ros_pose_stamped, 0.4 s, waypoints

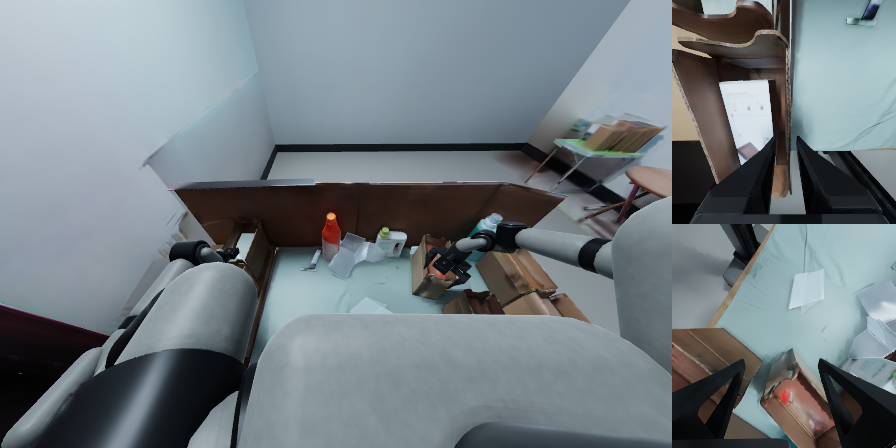R 386 -295 271, -23 29 -93, 81 59 -1, 89. L 343 404 246, 9 -1 -100, 3 -100 1, 25. Base. Camera 64 59 863, 69 0 -72, 1 -100 1
right_pose: {position: {x: 0.3865, y: -0.2954, z: 0.2705}, orientation: {x: -0.446, y: -0.875, z: -0.080, w: 0.170}}
right_gripper: {position: 0.0892}
left_pose: {position: {x: 0.3426, y: 0.4040, z: 0.2455}, orientation: {x: 0.999, y: 0.016, z: 0.046, w: 0.003}}
left_gripper: {position: 0.0252}
base: {forward: 0.0000, left: 0.0000, turn_left: 0.000}

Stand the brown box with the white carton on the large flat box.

right_pose: {position: {x: 0.3864, y: -0.2956, z: 0.2704}, orientation: {x: -0.446, y: -0.875, z: -0.079, w: 0.170}}
right_gripper: {position: 0.0896}
left_pose: {position: {x: 0.3265, y: 0.4071, z: 0.3135}, orientation: {x: 0.991, y: 0.015, z: 0.136, w: -0.007}}
left_gripper: {position: 0.0668}
